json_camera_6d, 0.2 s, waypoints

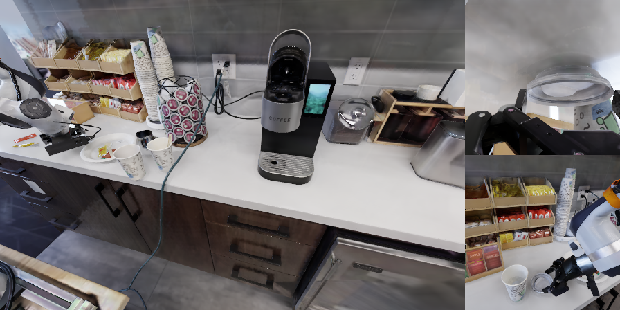R -779 -75 898, -44 21 87, -78 39 -49, 88. Camera 495, -3 -79 -61
{"arm": {"position": [-0.779, -0.075, 0.898], "rotation": [0.444, 0.896, 0.011, -0.778, 0.392, -0.491], "gripper": 0.088}}

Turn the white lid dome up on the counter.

{"arm": {"position": [-0.783, -0.073, 0.904], "rotation": [0.456, 0.890, -0.001, -0.778, 0.398, -0.486], "gripper": 0.088}}
